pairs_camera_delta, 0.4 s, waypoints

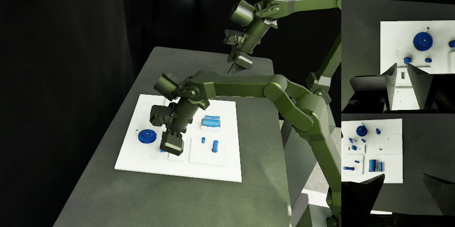R 213 -170 1013, -43 66 62, 13 -64 76, 86. L -14 88 864, -39 68 63, 11 -64 76, 22. Camera 693, 0 -76 -65

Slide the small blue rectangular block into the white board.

R: position x=+0 y=+0 z=+0 | L: position x=-8 y=-6 z=+24 rotation rx=-0.3 ry=+0.2 rz=-5.7 grip=+2
